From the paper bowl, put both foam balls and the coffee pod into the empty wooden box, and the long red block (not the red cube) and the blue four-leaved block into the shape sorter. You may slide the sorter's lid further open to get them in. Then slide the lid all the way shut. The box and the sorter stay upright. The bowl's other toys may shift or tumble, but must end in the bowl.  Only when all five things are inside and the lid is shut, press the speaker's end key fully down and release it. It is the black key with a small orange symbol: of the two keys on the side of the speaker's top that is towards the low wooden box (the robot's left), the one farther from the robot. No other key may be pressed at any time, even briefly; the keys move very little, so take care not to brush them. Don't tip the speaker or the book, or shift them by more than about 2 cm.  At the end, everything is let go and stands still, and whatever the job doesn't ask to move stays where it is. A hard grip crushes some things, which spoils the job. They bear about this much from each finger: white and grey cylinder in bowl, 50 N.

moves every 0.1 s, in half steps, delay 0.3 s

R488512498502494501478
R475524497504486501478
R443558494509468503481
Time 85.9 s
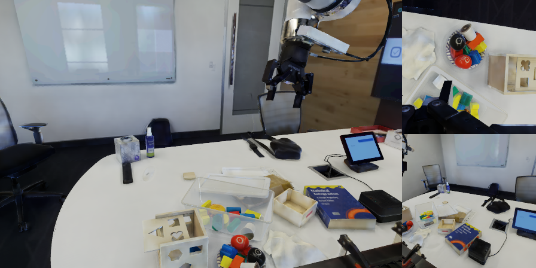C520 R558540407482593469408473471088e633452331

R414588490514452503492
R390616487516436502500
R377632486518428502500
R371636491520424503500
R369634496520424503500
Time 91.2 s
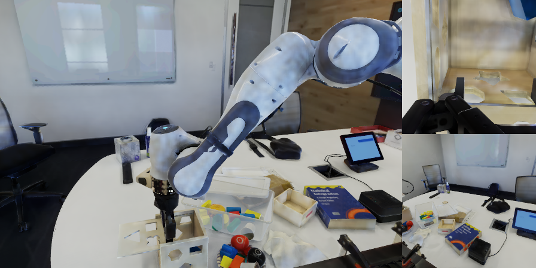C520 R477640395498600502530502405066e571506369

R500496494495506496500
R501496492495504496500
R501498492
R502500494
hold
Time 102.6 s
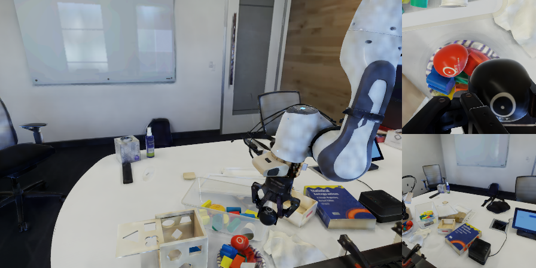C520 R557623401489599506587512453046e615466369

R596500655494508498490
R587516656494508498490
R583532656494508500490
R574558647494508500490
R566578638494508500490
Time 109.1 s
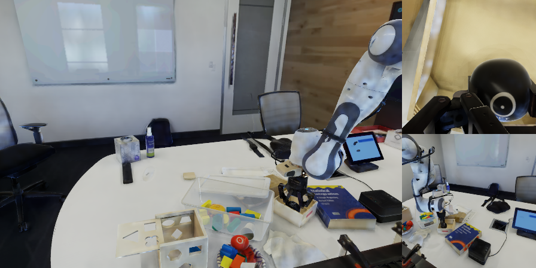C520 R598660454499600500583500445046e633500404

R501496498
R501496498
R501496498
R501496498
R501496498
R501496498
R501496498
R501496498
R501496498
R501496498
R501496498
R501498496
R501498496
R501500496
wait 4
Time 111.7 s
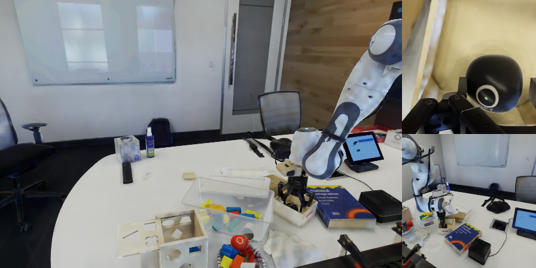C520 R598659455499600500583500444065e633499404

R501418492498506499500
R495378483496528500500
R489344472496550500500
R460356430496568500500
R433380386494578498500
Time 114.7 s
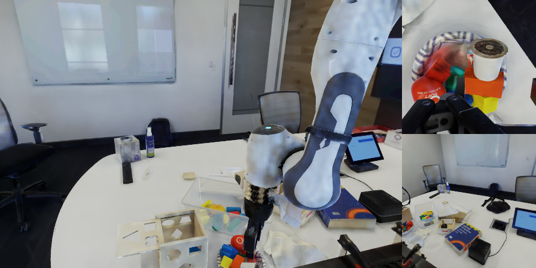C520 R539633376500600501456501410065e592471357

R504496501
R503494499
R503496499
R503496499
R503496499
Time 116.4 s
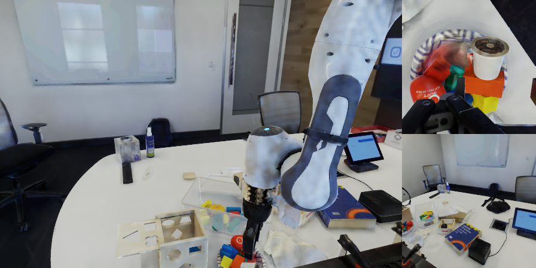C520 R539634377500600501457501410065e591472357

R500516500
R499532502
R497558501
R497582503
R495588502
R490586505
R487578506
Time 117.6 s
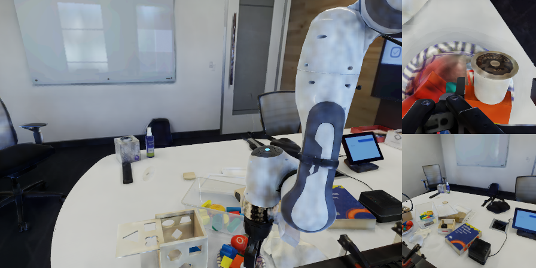C520 R541648376500600500457500410065e581482360

R492538504
R492530505
R490522505
R490520505
R492518504
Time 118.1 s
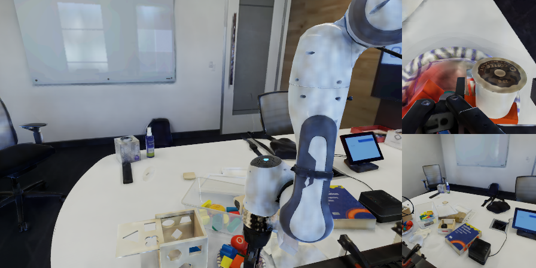C520 R541653376500600500458500409065e578486361

R492518504
R493518502
R495514502
R497508501
hold
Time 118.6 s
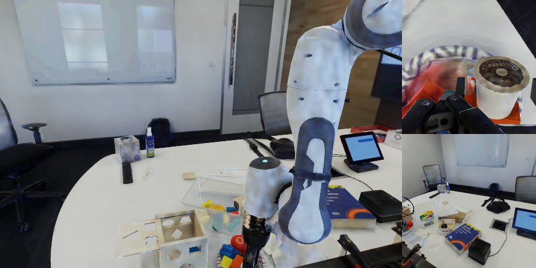C520 R540654376500600501457500410065e577488362

hold
R500496500
R500496500
R501496498
R501496498
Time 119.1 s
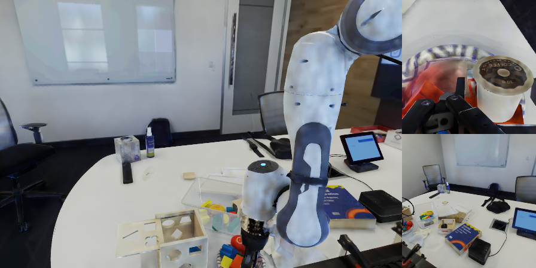C520 R540656377500600501457501410065e576489362

R501496498
R501496498
R503496499
R502496501
R502496501
R502496501
R502496501
R502496501
R503496499
R504498500
R504498500
R504500500
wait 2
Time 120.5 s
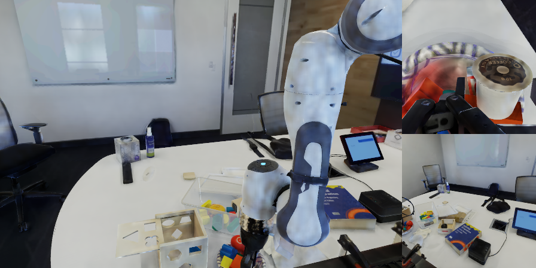C520 R539655377500600501457501410065e576489362

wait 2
R500498500498500499460
R500498500498500499460
R500498500498500499460
R501500498498500499460
R501500496498498499460
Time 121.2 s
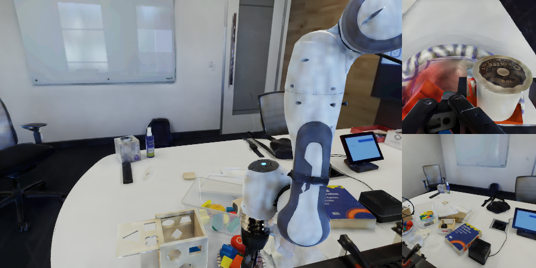C520 R540655377500600501457501410052e576489362

R501500496498498499460
R501498496498498499460
hold
R503484499
R503468499
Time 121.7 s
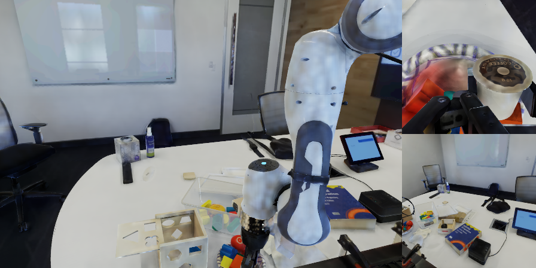C520 R540655377500600500457500410046e577488362

R503438499
R504414500
R512374513502482501490
R523342525502464501490
R554350567502450501490
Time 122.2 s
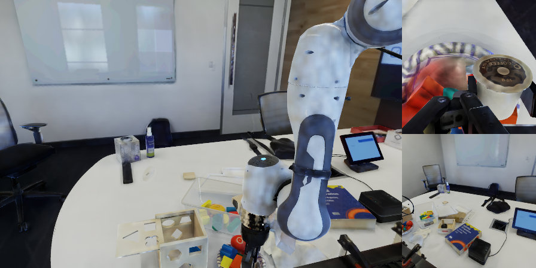C520 R540650376500600500457500410046e582483362

R586368602502444501490
R615416634502444501490
R628458645502446501490
R626488645499446502490
R616502641499448502490
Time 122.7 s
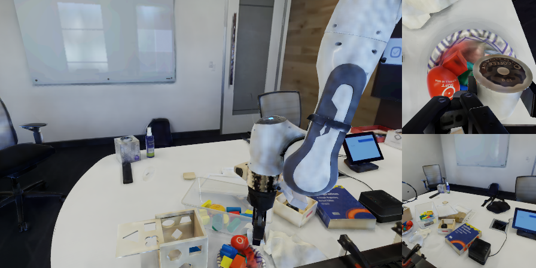C520 R548626389500600500484500401046e601468362

R607506642499448502490
R602506646499448502490
R595508652499448502490
R591512657499448504490
R590524659499448504490
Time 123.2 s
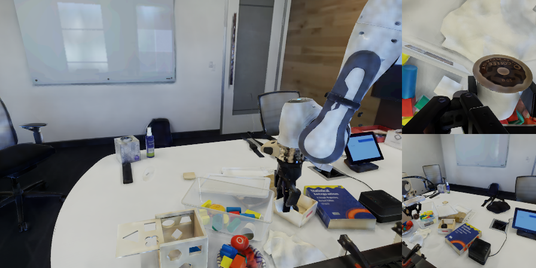C520 R575623417501600501516500401046e619465370

R590536661497446503490
R580556653497448503490
R570572645498452506490
R549580622498460506490
R535584602498466506490
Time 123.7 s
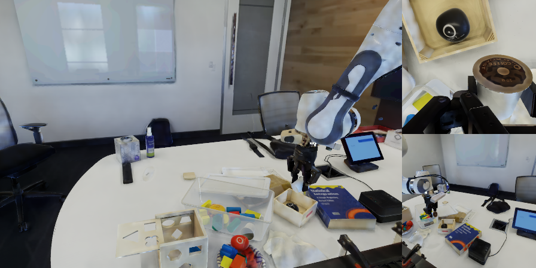C520 R599623444502600501547500412046e631470380

R515574576498474506490
R502560558499482504490
R489542541499488504490
R484528530501494503490
R483520522
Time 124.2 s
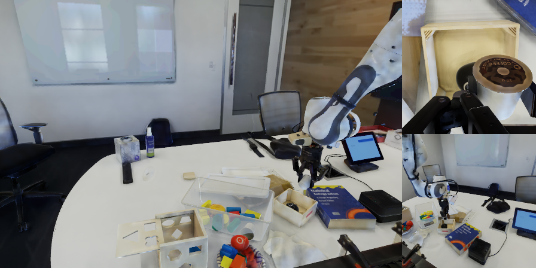C520 R610633460501600499563499423046e638479391

R483518517
R484518515
R484518513
R485516512
R488514510
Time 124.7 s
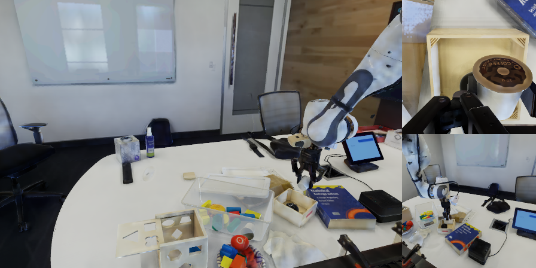C520 R610634462501600500565499424046e639483394

R491508507
R494504504
hold
R502496501
R504496501
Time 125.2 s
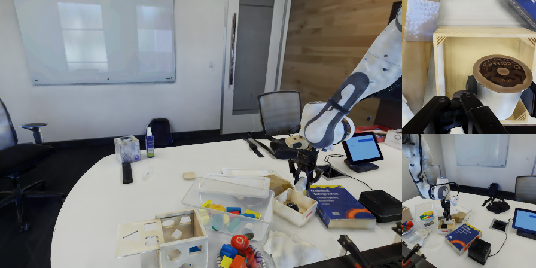C520 R608637464500600499566500425046e639485395

R504496501
R503496499
R501496498
R501496498
R500496496
R501496496
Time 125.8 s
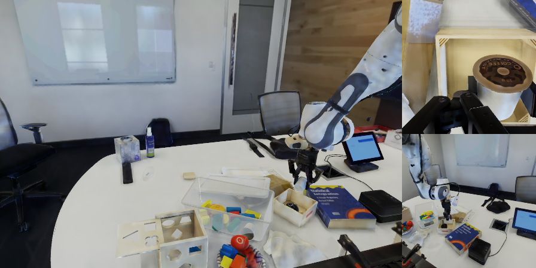C520 R608637464500600500566500424046e638485395

R501496496
R501496496
R501496496
R501498496
R501498496
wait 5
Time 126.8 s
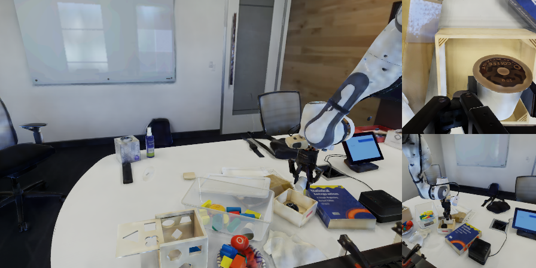C520 R608636464500600500566500425046e638485395

R499516502
R499530504
R496546505
R493560508
R492568510
R493570514
R494570517
R494570517
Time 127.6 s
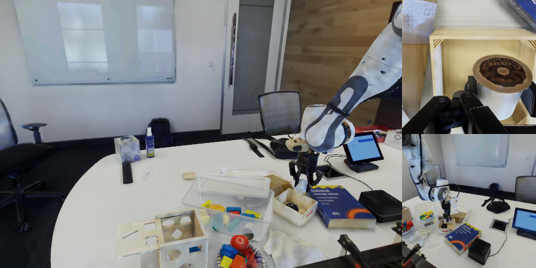C520 R608641463500600500566500425046e637487397

R493570519
R494570517
R494568517
R494564515
R495556513
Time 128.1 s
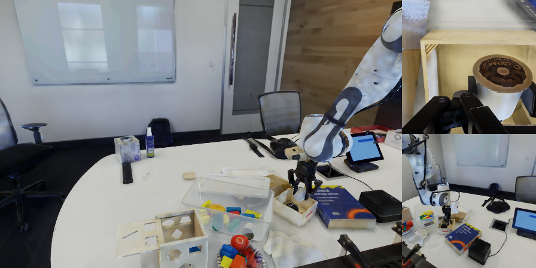C520 R608650462499600499566500425046e636493401

R497548509
R497536509
R496526511
R495520513
R495518513
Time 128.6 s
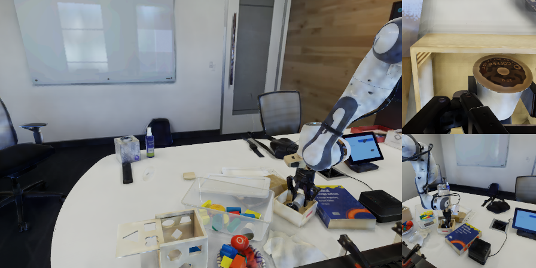C520 R608657462499600499566500425046e635499404

R496518511
R494518511
R495518509
R495514507
R499508504
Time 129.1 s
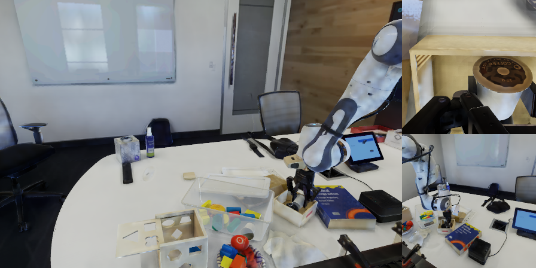C520 R608658463499600500566500425046e635500404

hold
hold
R501496498
R501496498
R501496498
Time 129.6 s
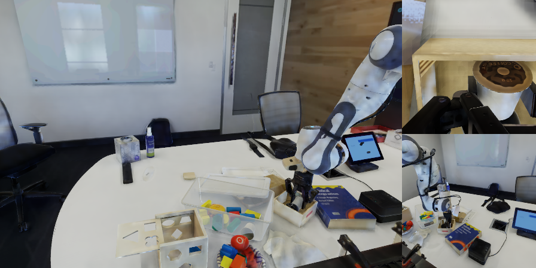C520 R608660464500600500565500424046e635502405

R501496498
R501496498
R501496498
R501496498
R501496498
R501496498
R501496498
R501496498
R501496496
R501496496
R501498496
R502498494
R502500494
R501500496
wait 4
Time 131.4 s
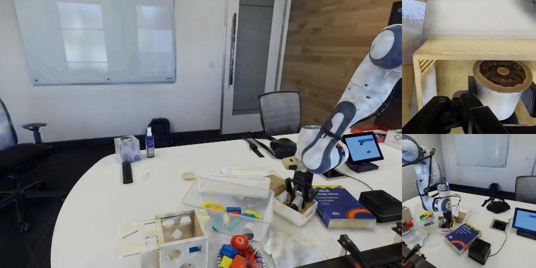C520 R608660464500600500566500424046e635502405

hold
R501500498498498499514
R501498498498498499511
R501498498498498499511
R500496500
R501482498
R500466496
R500442494
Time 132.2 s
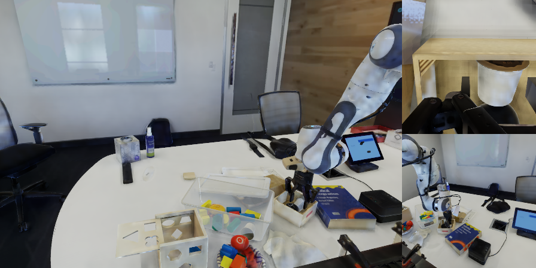C520 R608660464500600500566500424057e635500404

R499424491
R500384494498496499500
R498352493498492495500
R472338471497488490500
R445338448496486488500
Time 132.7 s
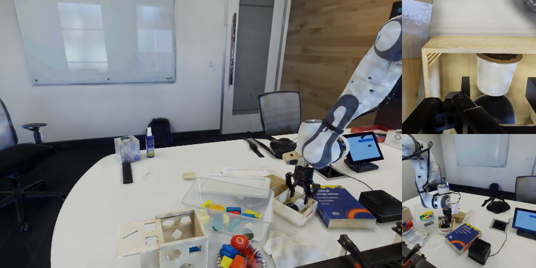C520 R608648464501600500566499425057e635492399

R404384409494486487500
R375430383494486487500
R357470368495490490500
R351492366495490490500
R355500374496492488500
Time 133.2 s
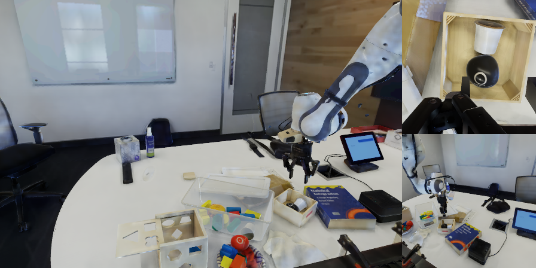C520 R597625457509600500573493432057e631478389

R360500384499492487500
R359498390500490487500
R359496392500490487500
R358502394500490487500
R354508399500490487500
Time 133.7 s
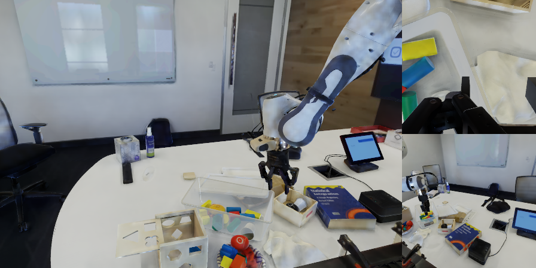C520 R569625431516599497577486438057e617473381

R361528410500492489500
R366548418500492489500
R387564437497494490500
R403570451496496492500
R427564473498498495500
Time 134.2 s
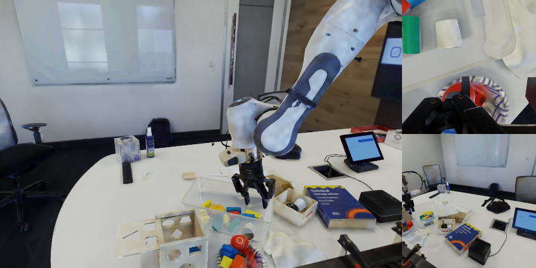C520 R545624409524597499581480445057e604475377

R445552488
R461538501
R474526507
R479518509
R482514508
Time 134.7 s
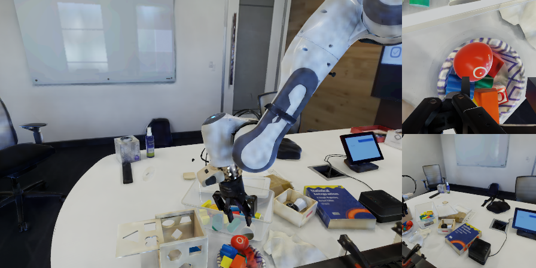C520 R534632401527596498582476448057e595483378

R482512508
R483514506
R483514505
R489512502
R493508502
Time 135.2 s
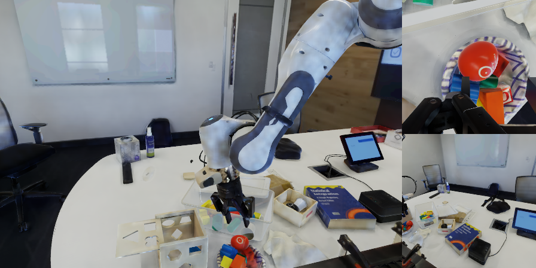C520 R532633402527596498581476447057e594485379

hold
hold
R502496501
R503494499
R503496499
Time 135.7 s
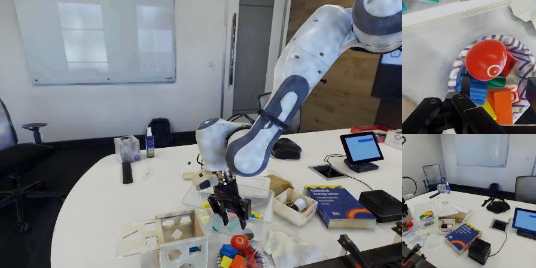C520 R531635402527596498581476447057e592487380

R503496499
R503496499
R503496499
R503496499
R503496499
R503496499
R503496499
R503496499
R503496497
R503498497
R503498497
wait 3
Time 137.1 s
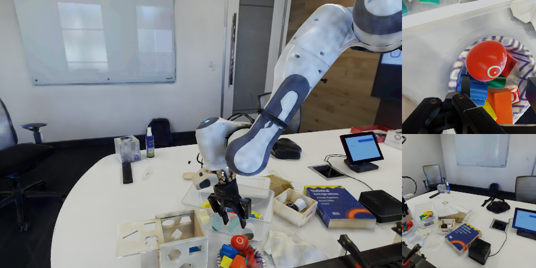C520 R531634402527596499581476447057e592486379

hold
hold
R502518501500500500522
R506534502500500500522
R509558503500500500520
R511582506499500502510
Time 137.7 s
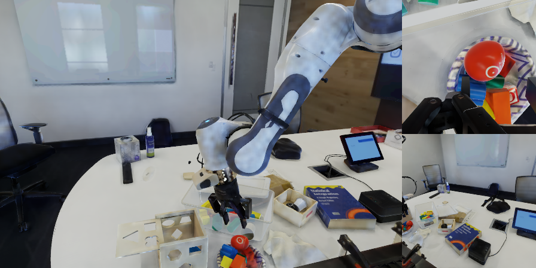C520 R531634402528596499581476447059e592487380

R506588507
R502586505
R496576505
R491566507
R489560507
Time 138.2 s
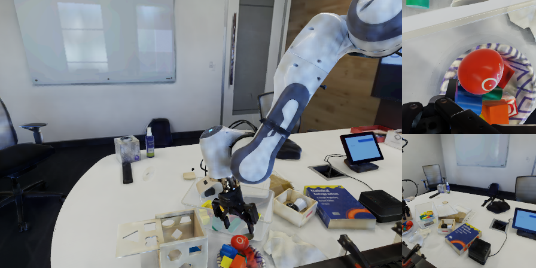C520 R536643402529596498581474448079e591490382

R489560507
R489554507
R490550505
R487540506
R485532507
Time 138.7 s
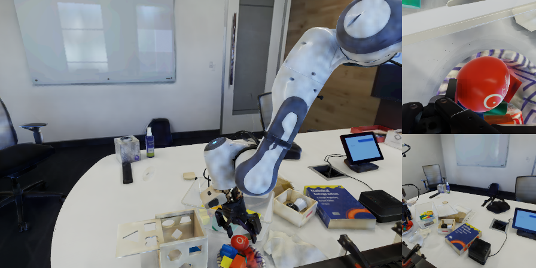C520 R538651401529596498581474448079e589495384

R482524508
R482522508
R485520505
R490516503
R495510502
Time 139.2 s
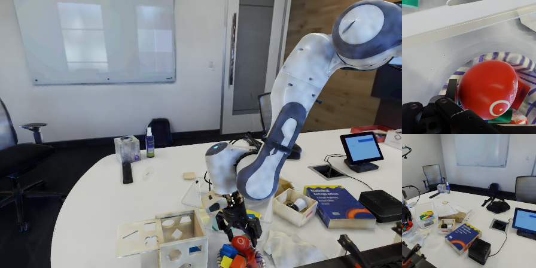C520 R538654402528596498581475447079e588497384

R497502501
hold
R500496500
R503496499
R503496499
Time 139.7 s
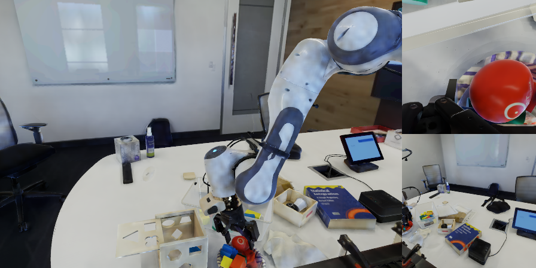C520 R537656402527596499581476447079e587499385

R503496499
R503496499
R503496499
R503496499
R503496499
R503496499
R503496499
R503496499
R503496499
R503496499
R503496499
R503498497
R503498497
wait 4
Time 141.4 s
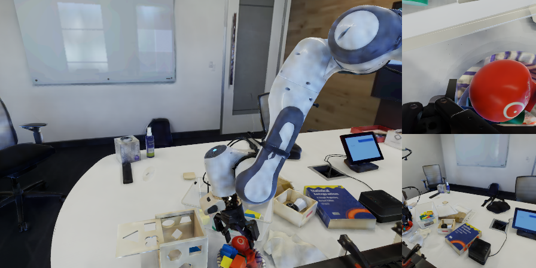C520 R537656402527596499581476447079e587499385

R500500500500500500460
R500500500500500500460
R500500500500500500460
R500500500500500500460
R500500500500500500460
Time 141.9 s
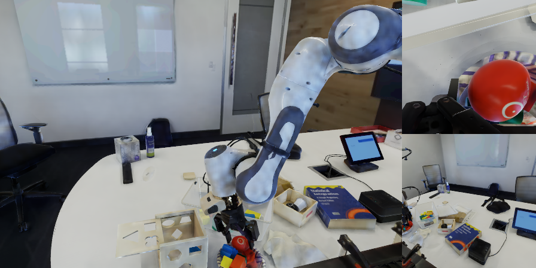C520 R537656402527596499581476447066e587499385

R500500500500500500460
R498500499500500500460
R498498499500500500460
R500484500
R501470498
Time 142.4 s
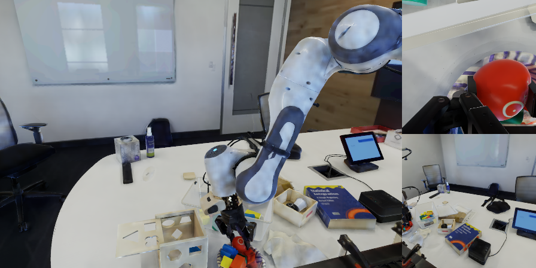C520 R537656402527596499581476447047e587498384

R501446498
R503424497
R509388499500524500490
R515358501502544501490
R535348521505568504490
R556348538509584505490
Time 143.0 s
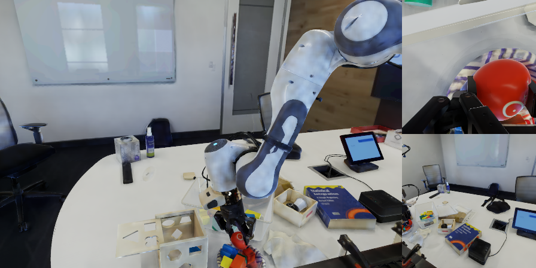C520 R535648403526597500581478446047e591492382

R591384566509592505490
R617420586509594505490
R633458602508590507490
R632484611509588510490
R625498612508586512490
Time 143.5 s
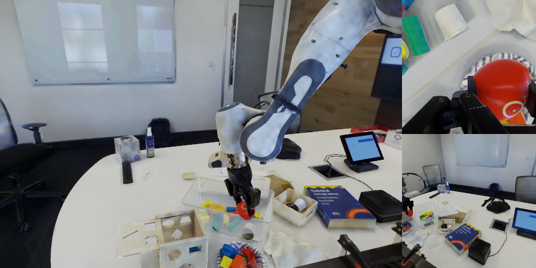C520 R544624413520598495546486412047e603477377

R620504615508586512490
R615504617510586512490
R611504620510584512490
R607516619512586513490
R604530622512586513490
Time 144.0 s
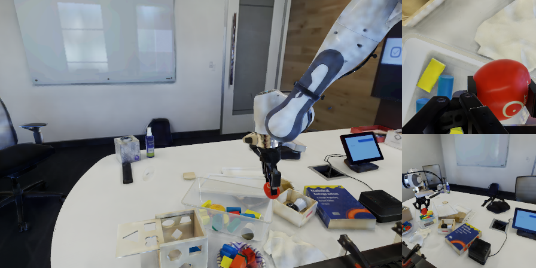C520 R572622436513599493493494400047e615472379

R592552615510580512490
R577572608508576512490
R556580591507562509490
R539582578505552508490
R520568561504538506490
